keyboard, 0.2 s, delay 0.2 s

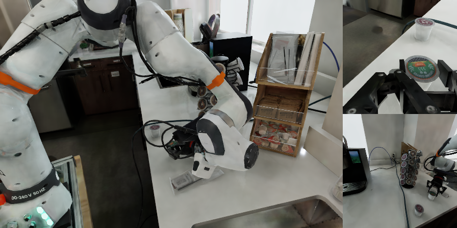R -30 497 666, -60 37 71, 75 -4 66, 50. Camera 551, -4 48 88, 100 8 0

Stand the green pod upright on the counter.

> x23
